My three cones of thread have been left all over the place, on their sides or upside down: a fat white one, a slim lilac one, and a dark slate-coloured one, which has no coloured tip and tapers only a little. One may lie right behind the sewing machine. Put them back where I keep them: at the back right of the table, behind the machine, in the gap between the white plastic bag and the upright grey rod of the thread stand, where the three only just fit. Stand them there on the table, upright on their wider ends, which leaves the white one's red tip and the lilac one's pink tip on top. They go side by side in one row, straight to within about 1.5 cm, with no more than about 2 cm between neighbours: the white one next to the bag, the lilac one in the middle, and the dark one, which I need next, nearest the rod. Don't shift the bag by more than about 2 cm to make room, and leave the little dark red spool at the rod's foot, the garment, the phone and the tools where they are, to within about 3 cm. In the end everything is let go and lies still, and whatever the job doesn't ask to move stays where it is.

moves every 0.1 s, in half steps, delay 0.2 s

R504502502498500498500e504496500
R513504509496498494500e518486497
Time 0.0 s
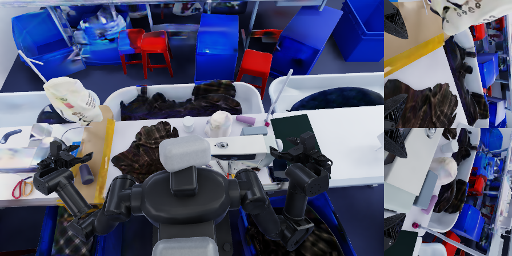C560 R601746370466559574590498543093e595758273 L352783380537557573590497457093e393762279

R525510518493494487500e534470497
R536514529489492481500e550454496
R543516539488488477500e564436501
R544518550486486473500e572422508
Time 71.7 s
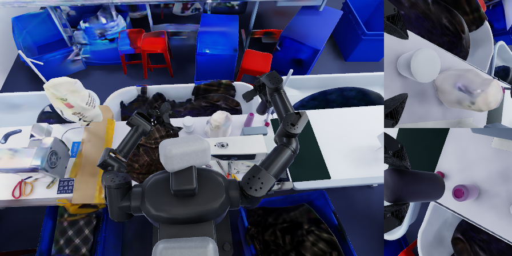C560 R611779450530594515458499591056e597707356 L482806435572564527535500406091e407750338

R502518498500496496490
R502516498
R500516496500498498490
R502514498502498498490
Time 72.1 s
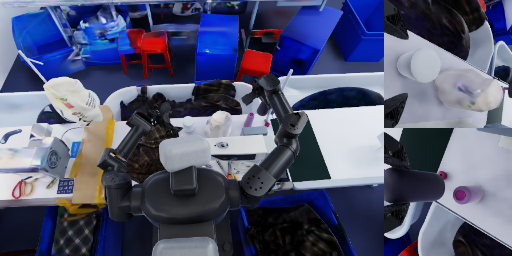C560 R611781450533593517455500589056e597708356 L482806435572564527535500406091e407750338

R502514498500496498490
R502512496
R502512498500498498490
R500512498
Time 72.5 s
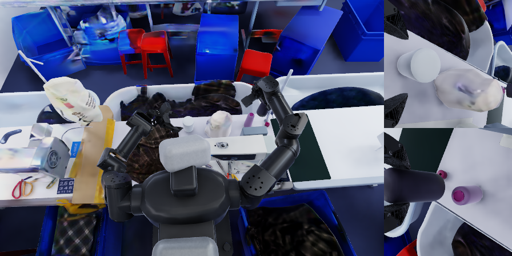C560 R612783450534592518453500589056e598709355 L482806435572564527535500406091e407750338

R502510496500498498490
R504508498
R502510498
R502510498500500498490
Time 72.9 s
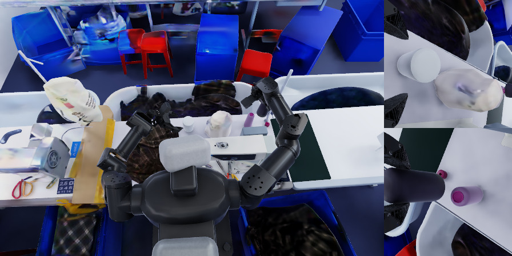C560 R612785450534592519452500588056e599709354 L482806435572564527535500406091e407750338

R500510498
R498508498500498498490
R500508498
R502510498
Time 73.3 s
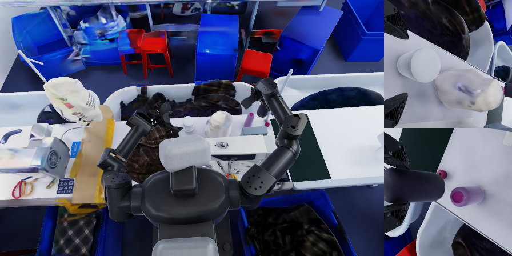C560 R612786450535591520452500588056e599710354 L482806435572564527535500406091e407750338

R502510498500498498490
R502510498
R500510498
R502506498
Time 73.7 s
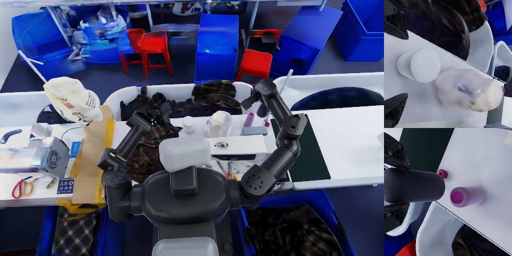C560 R612787450536591520451500587056e599710354 L482806435572564527535500406091e407750338

R502504498
R500504498
R500504498
R500504498
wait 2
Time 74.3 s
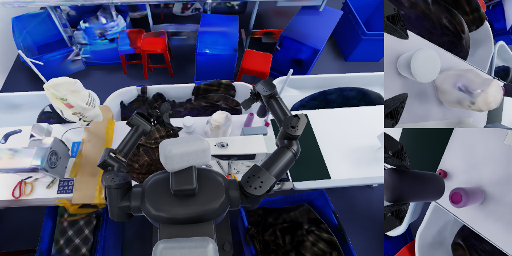C560 R612788450536591520451500587056e599710354 L482806435572564527535500406091e407750338

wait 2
R500512500
R500524500
R498532498
R496530498
R496530500
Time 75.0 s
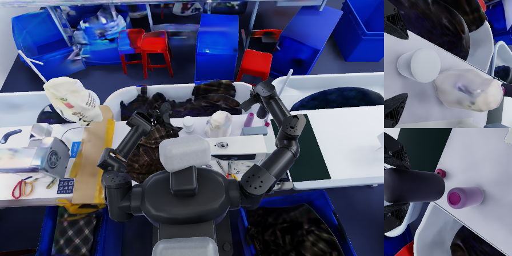C560 R612791450536591520451500587056e598712354 L482806435572564527535500406091e407750338

R498522500
R498522500
R500526500
R498530498
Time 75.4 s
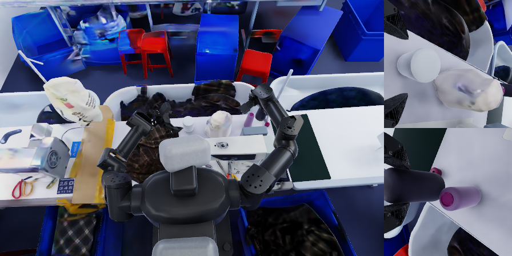C560 R612796450536591520451500587056e597714355 L482806435572564527535500406091e407750338

R500530498
R498528500
R498522500
R498520500
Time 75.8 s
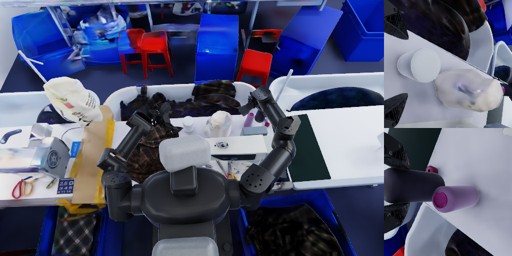C560 R612802450536591520451500587056e596716355 L482806435572564527535500406091e407750338

R500520500
R500520500
R500516500
R498514500
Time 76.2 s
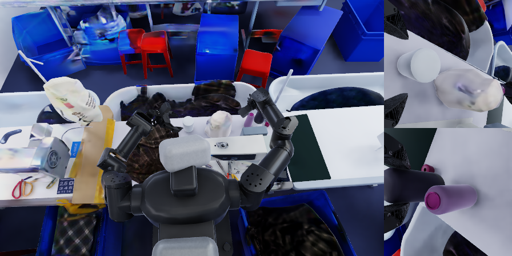C560 R612806450536591520451500587056e594718356 L482806435572564527535500406091e407750338

R498514500
R498514500
R498512500
R498510500
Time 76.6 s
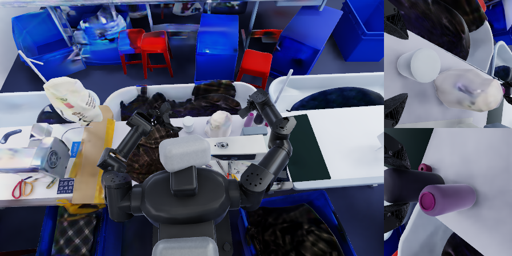C560 R612808450536591520451500587055e593719357 L482806435572564527535500406091e407750338

R498510500
R498508500
R498508500
R498506500
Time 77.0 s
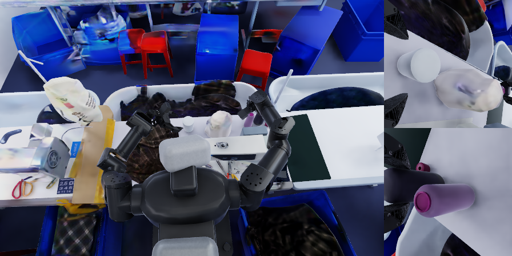C560 R612810450536591520451500587055e592720357 L482806435572564527535500406091e407750338

R498506500
R498506500
R498506500
R500506500
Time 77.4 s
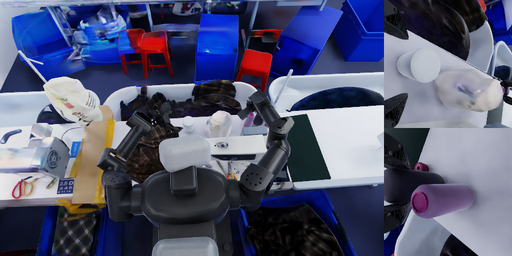C560 R612812450536591520451500587055e591720357 L482806435572564527535500406091e407750338

R498506500
R498506500
R498506500
R498504500
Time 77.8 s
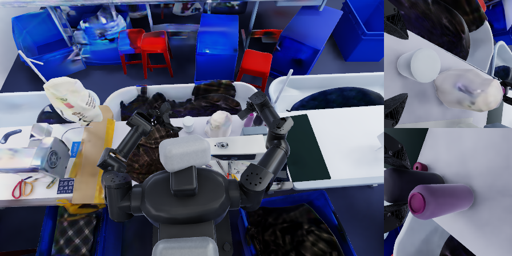C560 R612813450536591520451500587055e591721357 L482806435572564527535500406091e407750338

R498504500
R498506502
R500506500
R498504500
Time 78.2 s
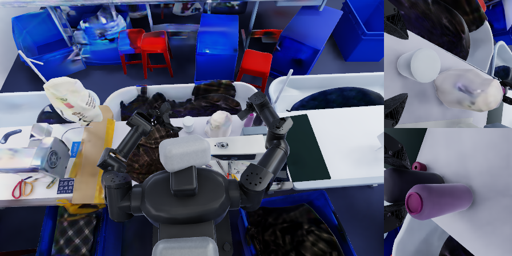C560 R612814450536591520451500587055e590721358 L482806435572564527535500406091e407750338

hold
hold
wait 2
R498500500500498500538
R500500500500498500538
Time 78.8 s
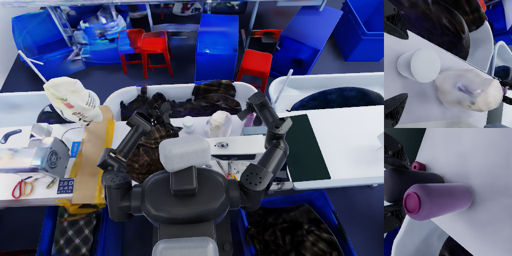C560 R612814450536591520451500587055e590722358 L482806435572564527535500406091e407750338

R500500500500500500530
R502500500500500500513
hold
hold
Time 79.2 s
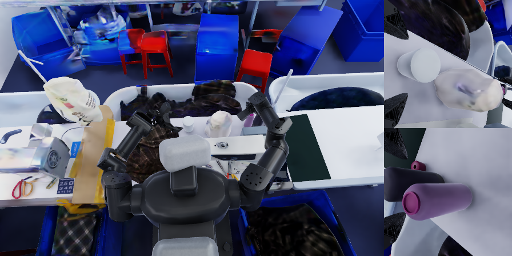C560 R612814450536591520451500587091e590722358 L482806435572564527535500406091e407750338

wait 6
R496500498502500506500e508498495
R484500495506498521500e534494479
R471490490513498539500e564488457
R461466487520498552500e585482436
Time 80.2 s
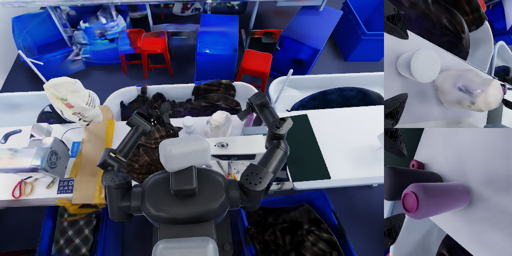C560 R610814450532592522450497586093e592721356 L482806435572564527535500406091e407750338

R451428488528496558500e593474417
R449388486534496559500e592466405
R453360484536496553500e582460400
R458354479533494545500e563460409
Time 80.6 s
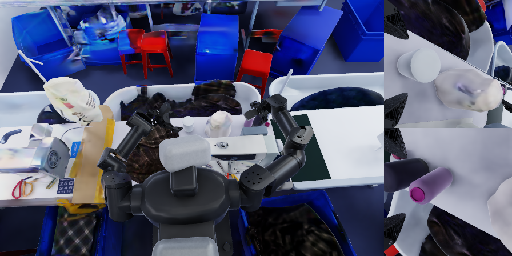C560 R598800448489590541457458580093e609716341 L482806435572564527535500406091e407750338

R466374477526494532500e544466425
R483418483517498519500e526478452
R493468491506498506500e510490479
R500496496
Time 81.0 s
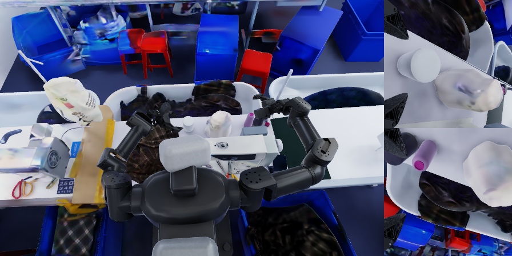C560 R591775444466575557468434568093e620710326 L482806435572564527535500406091e407750338

R500500500
hold
hold
R478500496502498506500e500502500
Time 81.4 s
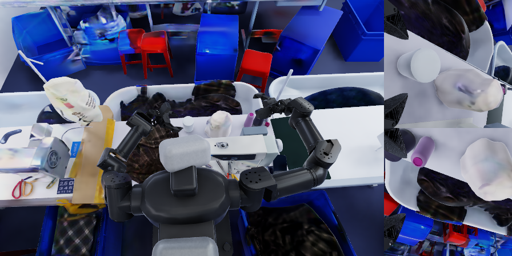C560 R591775444466575557468434568093e621709325 L482806435572564527535500406091e407750338

R422494492502490524500e498508504
R357482481503480544500e493518510
R316462470503476560500e491526513
R308436461504478573500e489530513
R329416458504482575500e489530511
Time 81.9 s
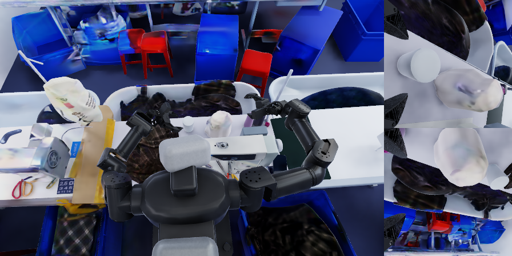C560 R565769441439559553482424563093e619712326 L482806435572564527535500406091e407750338

R369410462501488568500e489528509
R412418471500494556500e492524505
R453448484499498536500e494516504
R482482495499498514500e496508504
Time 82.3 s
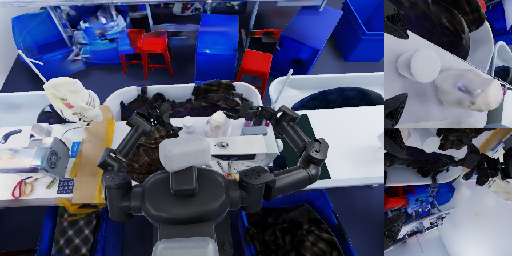C560 R536750433414519547516422561093e618717328 L482806435572564527535500406091e407750338

R496498500
hold
hold
hold
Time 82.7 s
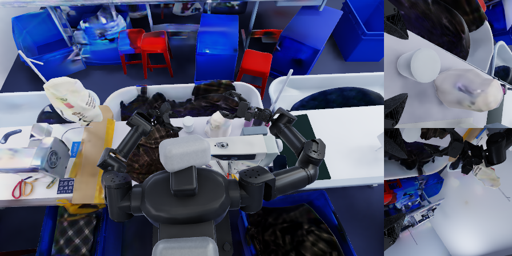C560 R534748433413515547520423561093e617718329 L482806435572564527535500406091e407751339

L519518510
L537532515
L531526508
L525520508
L521520514
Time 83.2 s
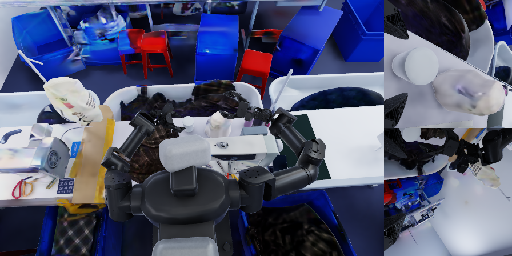C560 R534748433413514547520423561093e617718329 L487810437573563526534500406091e412751341

L525520508
L519518508
L515514507
L512512505
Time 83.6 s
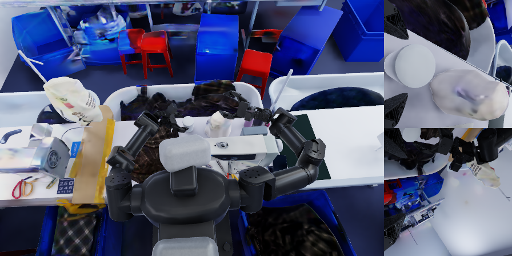C560 R534748433413514547520423561093e617718329 L492814439573563527535500406091e417751343

L510508505
L508508505
L508506505
L508508505
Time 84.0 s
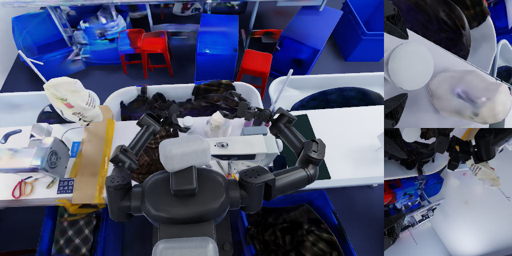C560 R534748433413514547520423561093e617718329 L494816440573563527535500406091e420751344

L508506505
L504504502
hold
hold
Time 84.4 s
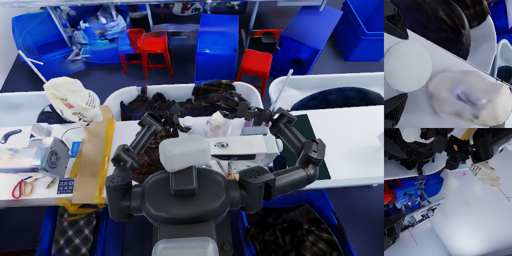C560 R534748433413514547520423561093e617718329 L495817440573563527535500406091e422751345

hold
L500500502500500500493
L500500500500500500493
L500500500500500500486
L500500500500500500486
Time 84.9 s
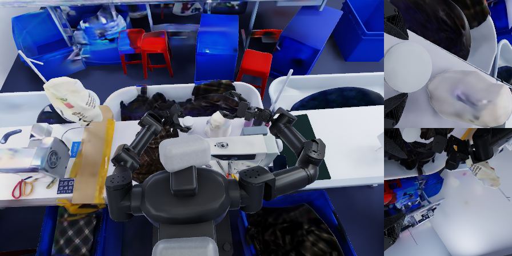C560 R534748433413514547520423561093e617718329 L495817441572563527535500406087e422751345

L500502500500500500486
L500502500500500500486
L500502498500500500486
L500502498500500500486
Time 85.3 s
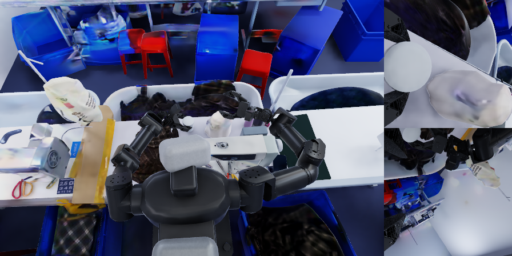C560 R534748433413514547520423561093e617718329 L495817441573563527534500406073e422751345

L500502498500500500493
L500502498500500500493
L500502498500500500493
L498502500
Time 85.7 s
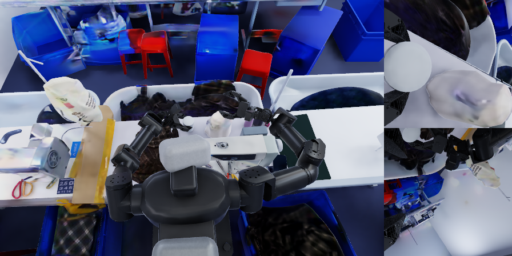C560 R534748433413514547520423561093e617718329 L495817441573563527535500406072e422751345

L498502500
hold
L500478500
L500454500
L506424502494498494490
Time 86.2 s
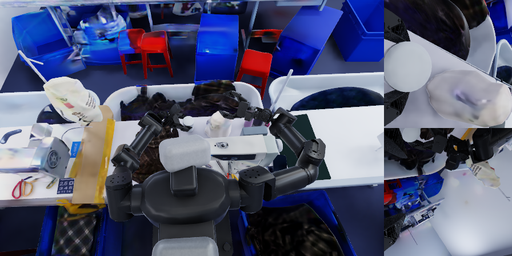C560 R534748433413514547520423561093e617718329 L495817440572564527535500406072e422751345

L510404505491496487490
L511406509485492481490
L511420509480490476490
L511432507476488476490
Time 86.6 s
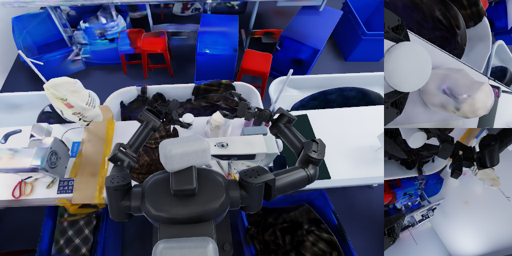C560 R534748433413514547520423561093e617718329 L496803439576561523538488408072e419749346

L513434507476488476490
L514436505476488476490
L514438505476488474490
L513438507476488474490
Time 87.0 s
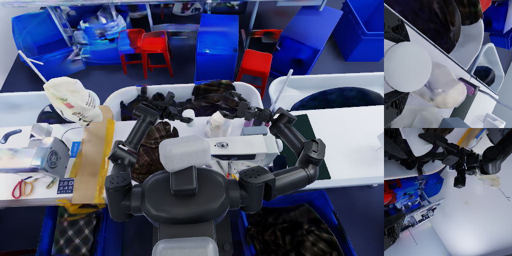C560 R534748433413514547520423561093e617718329 L498792439583552519542464416072e420746348

L513438507476488474490e505478516
L515436507476488474490e503478516
L509442509476488478490
L513442509476488476490
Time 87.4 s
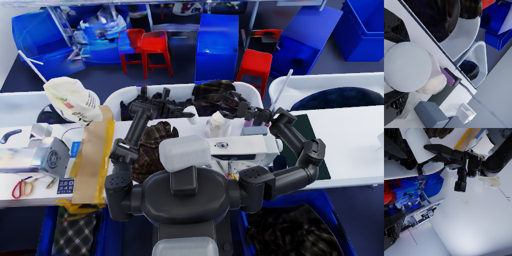C560 R534748433413514547520423561093e617718329 L501782438590540517540442429072e422743350

L519438508476488474490
L517440507476488472490
L517438507476488472490
L517440507476488474490
